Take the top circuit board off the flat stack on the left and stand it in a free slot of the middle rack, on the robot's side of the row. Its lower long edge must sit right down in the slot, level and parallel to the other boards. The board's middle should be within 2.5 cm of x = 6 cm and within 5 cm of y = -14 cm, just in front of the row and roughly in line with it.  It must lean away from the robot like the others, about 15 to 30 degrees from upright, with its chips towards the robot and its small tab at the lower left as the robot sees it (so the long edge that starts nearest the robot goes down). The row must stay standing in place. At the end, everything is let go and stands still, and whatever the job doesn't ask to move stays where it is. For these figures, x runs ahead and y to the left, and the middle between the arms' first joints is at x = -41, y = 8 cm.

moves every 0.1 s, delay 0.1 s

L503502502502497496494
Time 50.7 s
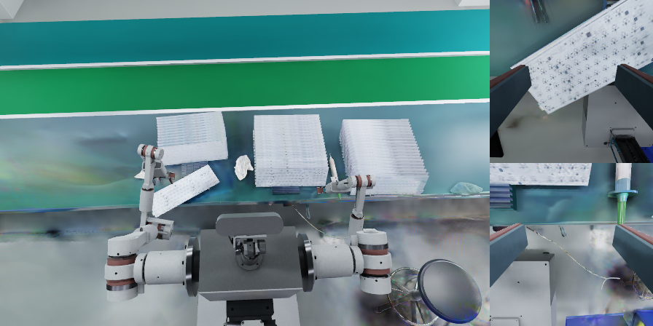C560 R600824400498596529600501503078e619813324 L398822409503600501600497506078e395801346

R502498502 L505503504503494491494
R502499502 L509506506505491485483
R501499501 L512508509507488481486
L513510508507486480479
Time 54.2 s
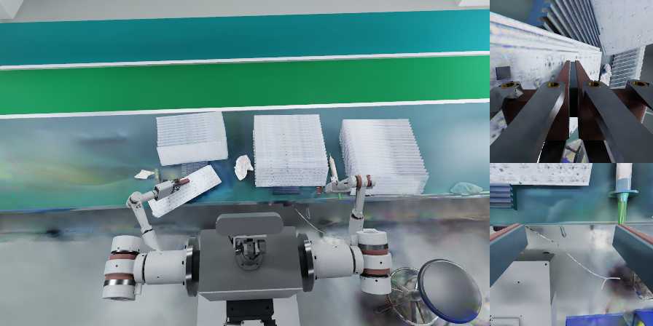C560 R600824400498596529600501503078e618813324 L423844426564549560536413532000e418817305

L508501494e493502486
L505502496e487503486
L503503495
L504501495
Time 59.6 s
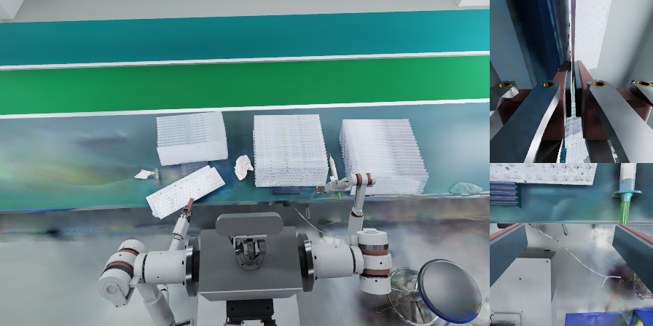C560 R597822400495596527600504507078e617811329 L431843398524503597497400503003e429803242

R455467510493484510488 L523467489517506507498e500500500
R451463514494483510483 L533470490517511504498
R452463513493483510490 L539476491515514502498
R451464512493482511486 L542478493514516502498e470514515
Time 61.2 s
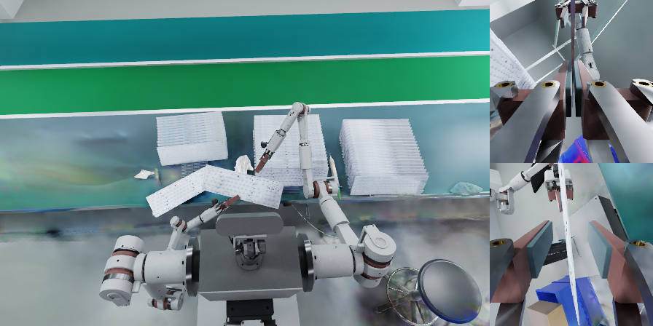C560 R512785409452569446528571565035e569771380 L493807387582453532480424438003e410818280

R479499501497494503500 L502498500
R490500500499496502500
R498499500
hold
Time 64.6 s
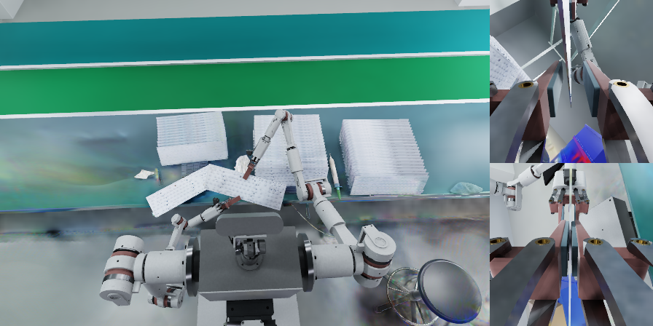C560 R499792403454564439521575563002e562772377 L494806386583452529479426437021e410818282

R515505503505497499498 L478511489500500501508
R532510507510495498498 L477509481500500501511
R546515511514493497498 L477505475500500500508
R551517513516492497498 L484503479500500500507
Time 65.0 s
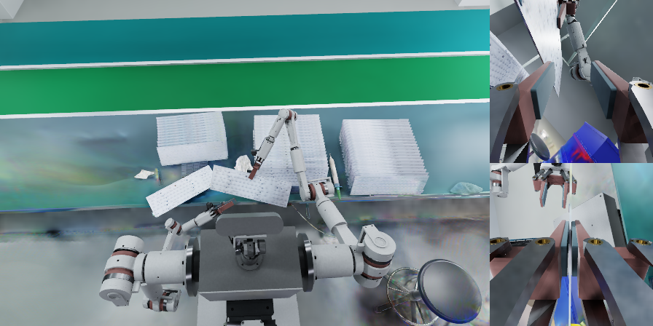C560 R508795406458571443517567572002e567774377 L485809380583452529479426436038e406818277

R551517513516492497498 L490501485
R552517512515492496498 L496500492
R552516512515492496498 L499501497
R550516512515492497498
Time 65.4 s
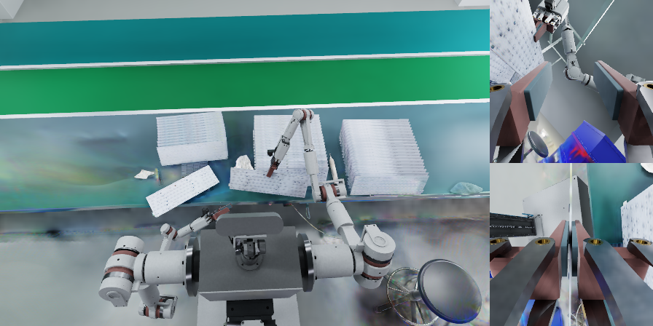C560 R529802412467584457508548588002e581779378 L482810375583452529479426436042e403816272

R549517512515493497498
R544520510512494497498
R540522508509495498498
R528522506505498499498
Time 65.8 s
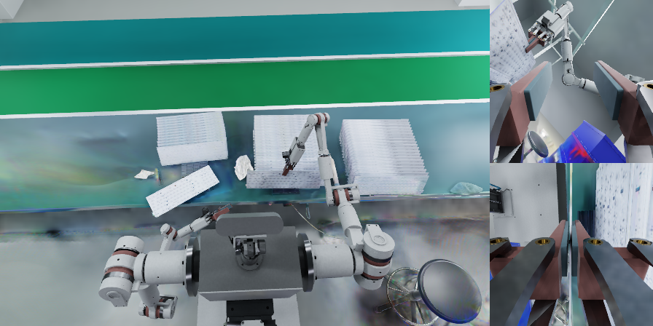C560 R548810418473592472499529596002e595784375 L482810375583452529479426436042e403816272

R518521503
R510516501
R507512500
R504506500
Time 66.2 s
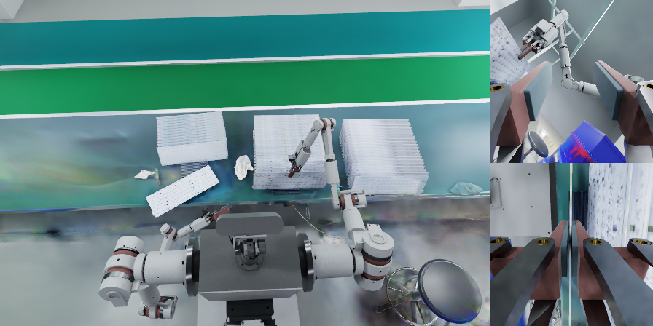C560 R555817419474593475498526597002e602788372 L482810375583452529479426436042e403816272

R501502500
hold
hold
R501504501
R501509502
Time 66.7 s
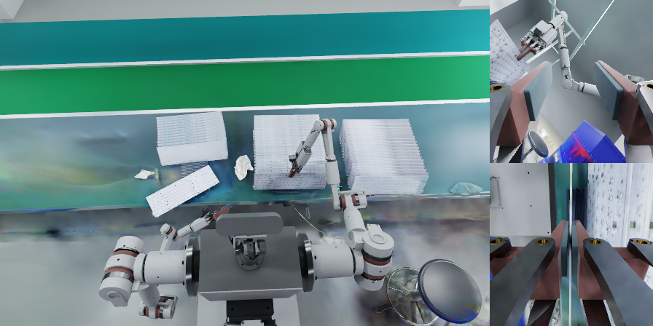C560 R556818420474593475498526597002e603788371 L482810375583452529479426436042e403816271

R501508501
R500506500
R500505500
R500504500
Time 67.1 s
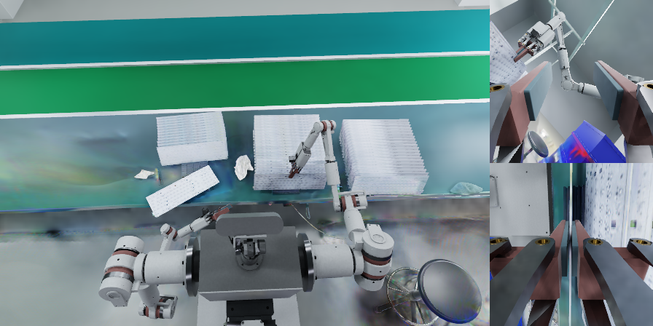C560 R556821420474593475498526597002e603789370 L482810375583452529479426436042e403816271

R500505500
R500506500
R500506500
R500505500
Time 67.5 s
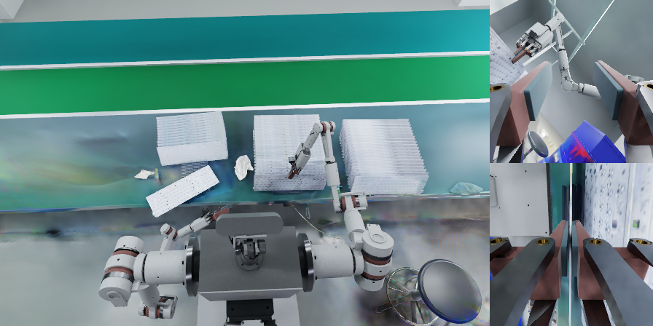C560 R556823420474593475498526597002e603790370 L482810375583452529479426436042e403816271

R500504500
R500504500
R500502500
hold
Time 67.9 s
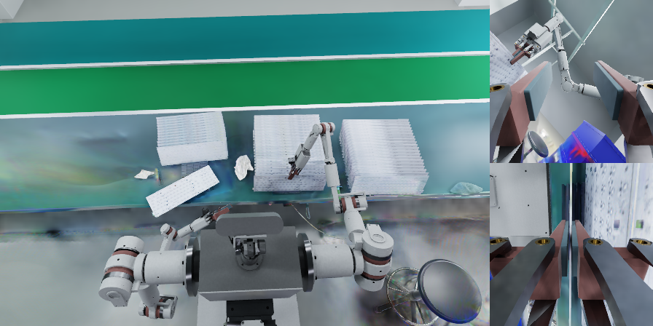C560 R556825420474593474498526597002e603790369 L482810375583452529479426436042e403816271

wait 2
R500502503497499501498
R500503506493499501498
R500503507492499500498
R500502508492499500498
R500501506495499500514
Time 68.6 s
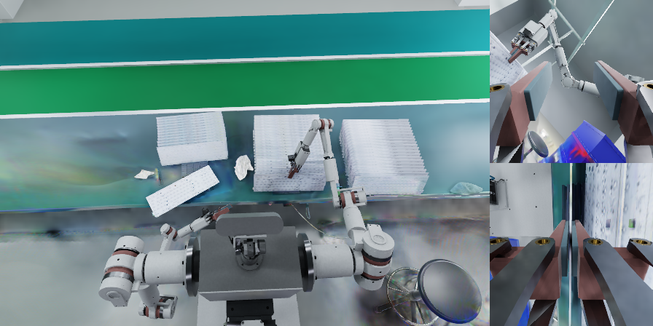C560 R556825422473590465498536593002e602786374 L482810375583452529479426436042e403816271

R501500504498499500514
R502495504499500500512
R503488505
R507478510500500500507
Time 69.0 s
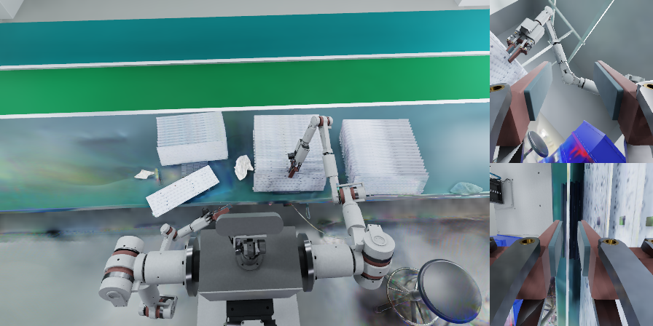C560 R556825424474589462497539592015e601782377 L482810375583452529479426436042e403816271

R510470513500500500506
R509462508502500500527
R508458500504500500525e498492505
R506466498504501500540e496496502
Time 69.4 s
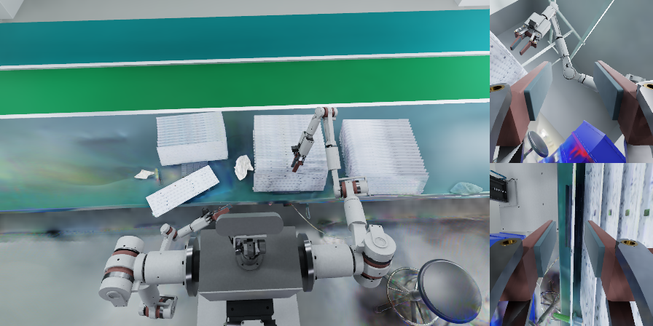C560 R560812427475589462497538592035e601776382 L482810375583452529479426436042e403816271

R503474498504501501536
R501487498502500500525
R500496500500500500509
hold
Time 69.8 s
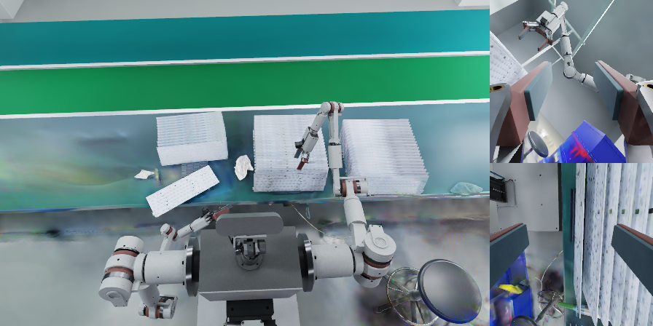C560 R562803427474591467497534594077e601775382 L482810375583452529479426436042e403816271

hold
hold
hold
hold
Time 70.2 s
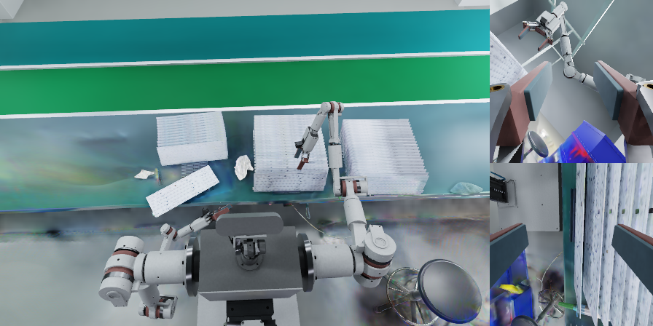C560 R562803427474590466497534594077e601774382 L482810375583452529479426436042e403816271

hold
hold
hold
hold
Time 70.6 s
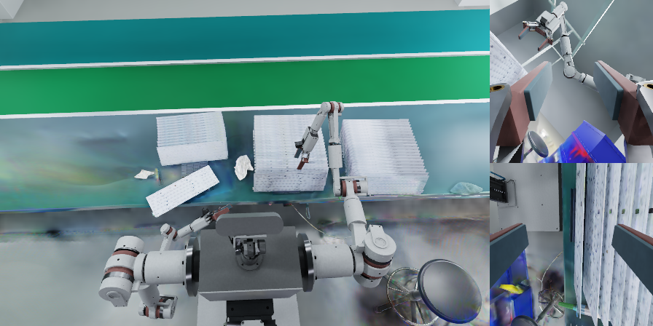C560 R562803427474590466497534594077e601774382 L482810375583452529479426436042e403816271

hold
hold
hold
hold
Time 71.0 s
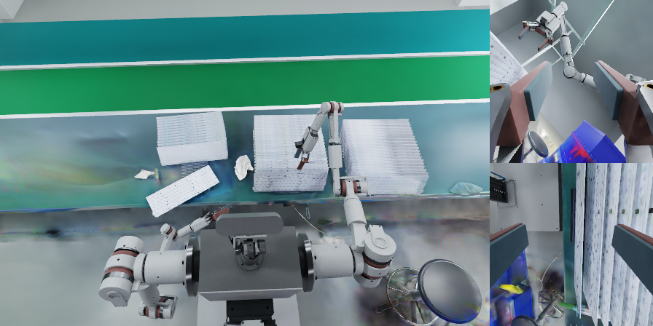C560 R562803427474590466497534594077e601774382 L482810375583452529479426436042e403816271

done
